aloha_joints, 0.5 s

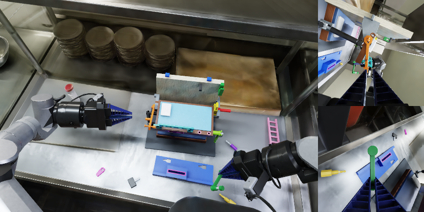R joints -81 -84 77 -109 44 -59 -36, 304 -115 117, -23 64 -73, 48 73 49, 10. L joints -66 79 -91 -63 -158 80 102, 430 222 183, 26 -96 -9, 40 2 92, 15. Camera 95 54 851, 50 10 -86, 19 -98 0
[-1.152, 1.371, -1.589, -1.105, -2.754, 1.403, 1.773, 0.14, -1.408, -1.462, 1.341, -1.905, 0.772, -1.026, -0.632, 0.09]

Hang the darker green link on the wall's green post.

[-1.152, 1.374, -1.585, -1.119, -2.748, 1.376, 1.764, 0.14, -1.409, -1.464, 1.345, -1.909, 0.777, -1.024, -0.634, 0.00]
